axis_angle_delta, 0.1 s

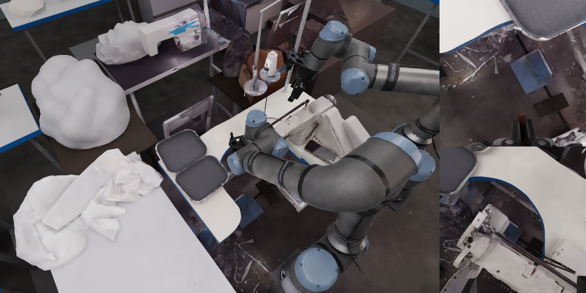R 520 -111 448, 21 15 -97, 57 -82 -1, 87. L 479 137 195, 0 0 -100, 87 -50 0, 8. Camera 66 626 1201, 46 -35 -81, -62 -79 -1

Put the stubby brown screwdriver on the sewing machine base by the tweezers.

right position: 0.0 0.0 0.0; rotation: -0.71 0.62 0.33 0.1; gripper: 8.7
left position: -10.5 -2.1 1.6; rotation: 0.00 0.00 1.00 9.0; gripper: 0.0
